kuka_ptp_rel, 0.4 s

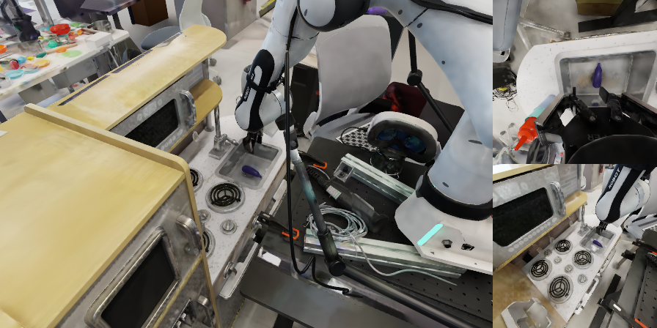R joints -9 57 -11 -107 9 168 -21, 557 -230 44, 1 -12 -99, 4 99 -12, 59. Camera 186 539 769, 34 -64 -69, -88 -47 0

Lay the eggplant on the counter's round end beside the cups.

PTP_REL {A1 -2.16, A2 6.79, A3 3.02, A4 5.83, A5 0.41, A6 -0.02, A7 -0.61}
GRIP(58.5)
